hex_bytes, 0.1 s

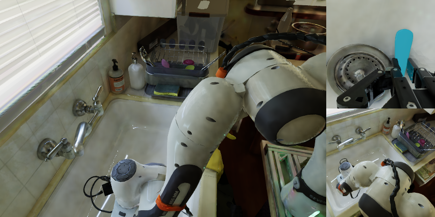R -98 822 301, 1 100 0, 90 -1 44, 18. Camera 828, 0 66 75, 100 0 0

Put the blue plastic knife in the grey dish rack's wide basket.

8068087C1808808825FFF
